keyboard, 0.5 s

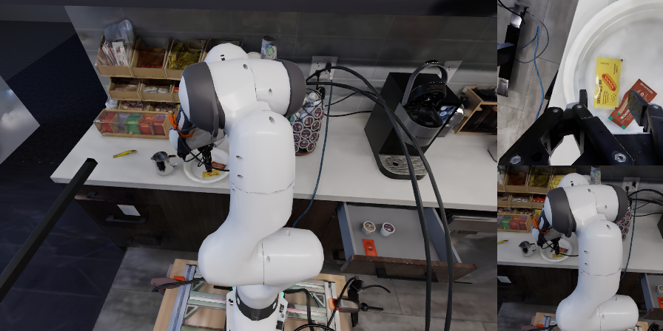R -172 780 704, 0 100 0, -22 0 98, 49. Camera 852, 0 74 67, 100 0 0

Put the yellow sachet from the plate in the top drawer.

> f1
